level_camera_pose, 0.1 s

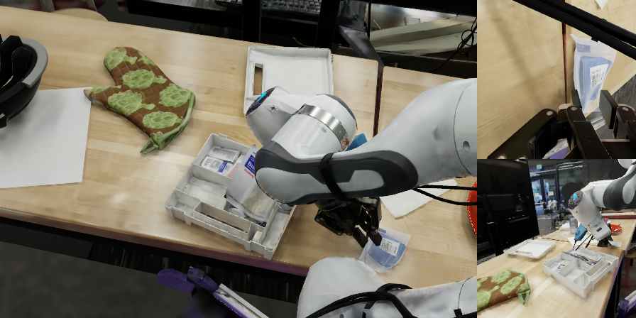R 242 834 440, 61 70 -36, 68 -70 -21, 27. Camera 867, 0 80 60, 100 0 0
R560709360561570464568430479027

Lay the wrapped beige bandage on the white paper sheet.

R560709359560571463569431479026
